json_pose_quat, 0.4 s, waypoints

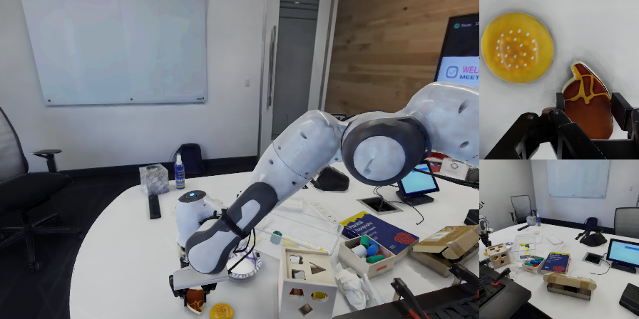R 445 552 19, 0 1 -100, 3 100 1, 52. Camera -157 618 681, 89 -28 -35, -29 -96 3
{"arm": {"position": [0.445, 0.552, 0.019], "rotation": [0.001, -0.015, -1.000, -0.005], "gripper": 0.052}}

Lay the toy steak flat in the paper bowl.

{"arm": {"position": [0.475, 0.491, 0.092], "rotation": [0.003, 0.102, -0.995, 0.000], "gripper": 0.013}}
